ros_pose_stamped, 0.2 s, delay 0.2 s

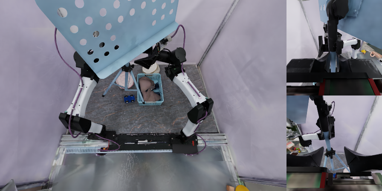R 296 54 526, -8 94 32, 100 7 3, 79. L 265 90 560, 11 -95 29, -99 -13 -7, 19. Camera -192 12 971, 50 0 -87, 4 -100 2
right_pose: {position: {x: 0.2965, y: 0.0544, z: 0.5256}, orientation: {x: -0.389, y: -0.434, z: -0.558, w: 0.590}}
right_gripper: {position: 0.0789}
left_pose: {position: {x: 0.2647, y: 0.0897, z: 0.5600}, orientation: {x: 0.429, y: -0.412, z: 0.618, w: 0.515}}
left_gripper: {position: 0.0190}

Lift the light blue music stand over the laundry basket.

right_pose: {position: {x: 0.3023, y: 0.0562, z: 0.5213}, orientation: {x: -0.407, y: -0.421, z: -0.553, w: 0.593}}
right_gripper: {position: 0.0752}
left_pose: {position: {x: 0.2929, y: 0.0921, z: 0.5697}, orientation: {x: 0.430, y: -0.355, z: 0.648, w: 0.518}}
left_gripper: {position: 0.0000}
